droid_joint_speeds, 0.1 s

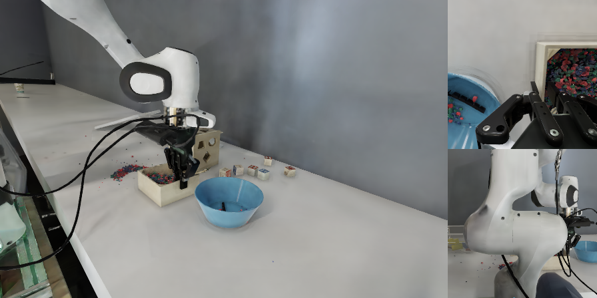R joints -8 -2 -24 -142 -1 142 -30, 398 -249 53, 0 0 -100, 1 100 0, 24. Camera 64 -729 359, 68 65 -33, 71 -71 6

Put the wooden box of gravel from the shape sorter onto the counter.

[0.00, -0.23, 0.01, 0.11, -0.13, -0.33, 0.09, 0.73]
